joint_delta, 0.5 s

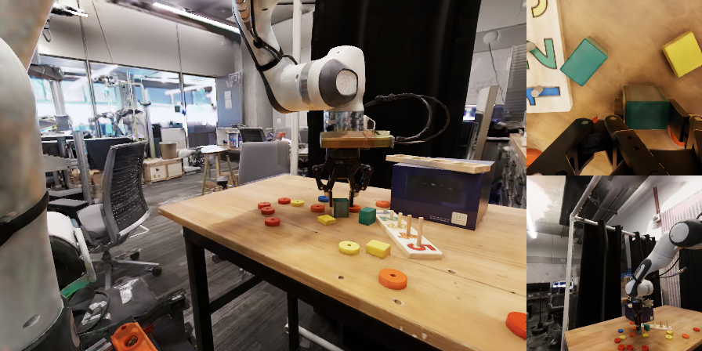R joints 10 20 -7 -117 3 137 -40, 597 41 34, 0 0 -100, -67 74 0, 40. Camera 65 -305 231, 63 75 -20, 76 -65 -3

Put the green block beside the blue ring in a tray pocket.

R501479497507497472506460
